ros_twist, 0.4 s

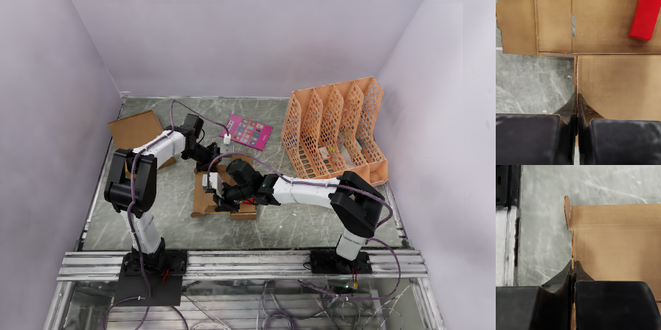R 165 109 86, -7 80 -60, 100 3 -7, 1. L 324 120 71, 0 -67 -74, -100 -1 1, 1. Camera -186 43 943, 52 -4 -85, -1 -100 4

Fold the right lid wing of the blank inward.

right_twist: {linear: {x: 0.001, y: 0.000, z: 0.001}, angular: {x: 0.00, y: 0.00, z: 0.00}}
right_gripper: {position: 0.000}
left_twist: {linear: {x: 0.000, y: 0.000, z: 0.000}, angular: {x: 0.00, y: 0.00, z: 0.00}}
left_gripper: {position: 0.000}
